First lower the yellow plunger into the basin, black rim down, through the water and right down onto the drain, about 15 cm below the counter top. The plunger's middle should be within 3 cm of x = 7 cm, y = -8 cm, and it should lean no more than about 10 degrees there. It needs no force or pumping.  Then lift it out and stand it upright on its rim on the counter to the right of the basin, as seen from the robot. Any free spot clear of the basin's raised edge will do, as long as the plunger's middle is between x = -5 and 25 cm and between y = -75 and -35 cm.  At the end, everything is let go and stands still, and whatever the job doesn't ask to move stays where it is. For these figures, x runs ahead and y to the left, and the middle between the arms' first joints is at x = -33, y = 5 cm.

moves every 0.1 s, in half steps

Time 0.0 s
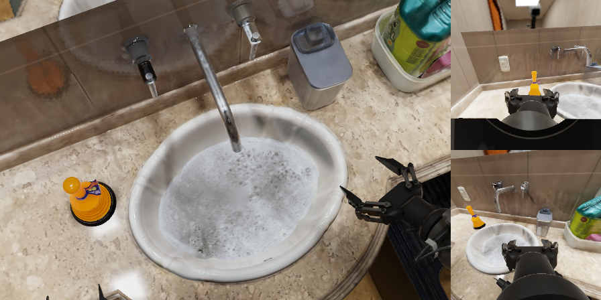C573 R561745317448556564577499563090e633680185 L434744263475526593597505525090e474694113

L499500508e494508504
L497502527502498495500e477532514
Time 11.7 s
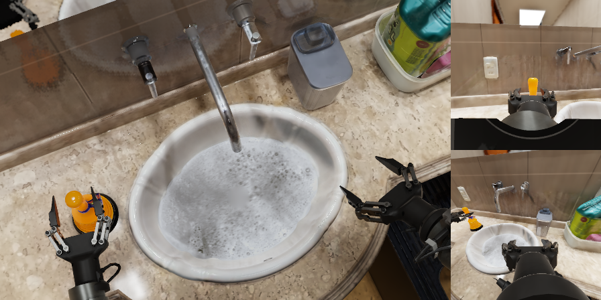C573 R561745317448556564577499563090e633680185 L427753308473504596596501527074e388697189

L511484496475492487500
L510480498477492488500
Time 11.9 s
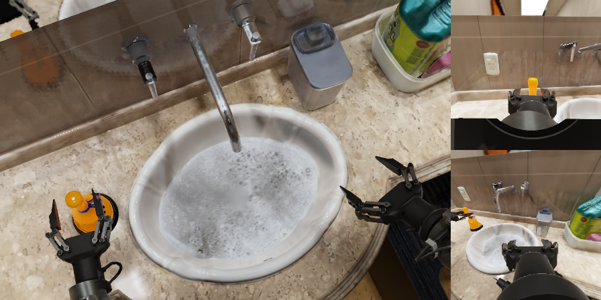C573 R561745317448556564577499563090e633680185 L427753307470516594595500531075e387695188

L511478500476494490500
L506478501476492490500
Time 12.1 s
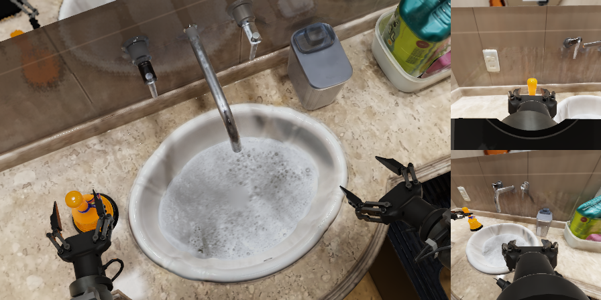C573 R561745317448556564577499563090e633680185 L428753306468528591594500534075e386693189

L506478501476492490500
L508480501476492490500
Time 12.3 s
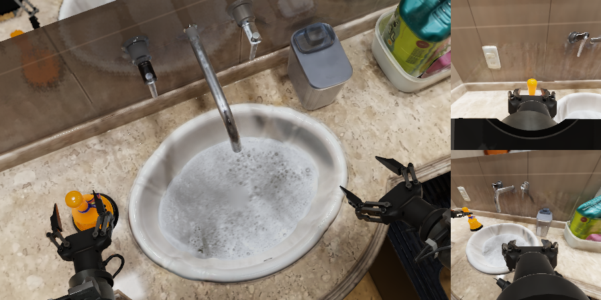C573 R561745317448556564577499563090e633680185 L428753305466539586593501537075e385691190

L507478503476492490500
L508478508489496495500
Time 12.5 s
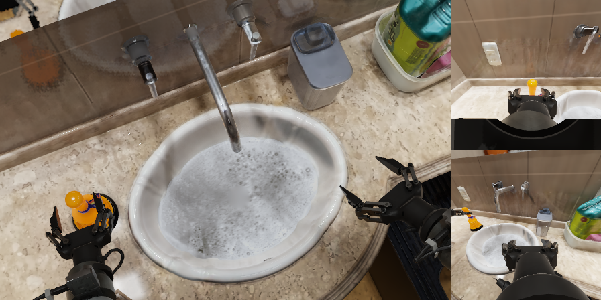C573 R561745317448556564577499563090e633680185 L428752305465547581592501540075e385691192

L504478511e503506497
L503492503e501506492
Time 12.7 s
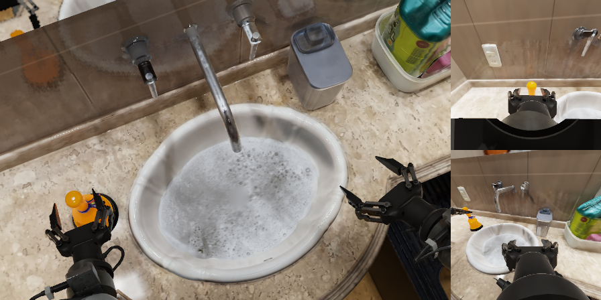C573 R561745317448556564577499563090e633680185 L428751305464547581592501540075e385691192

L503492503
L503492503
